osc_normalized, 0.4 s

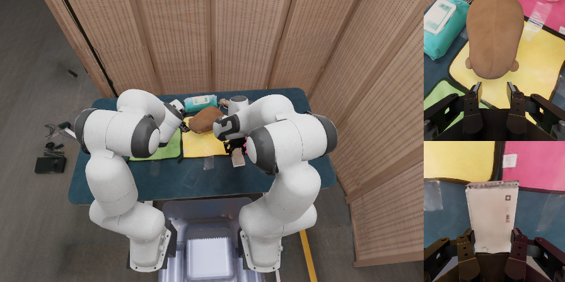R 369 -159 93, -29 -4 -95, 16 -99 -1, 50. L 531 111 112, 27 -39 -88, -82 -58 0, 40. Camera -190 -37 1149, 52 1 -86, 0 -100 -1

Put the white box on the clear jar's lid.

[0.543, -0.355, 0.105, -0.001, -0.005, -0.154, 0.77, 0.000, 0.000, 0.000, 0.000, 0.000, 0.000, 0.06]
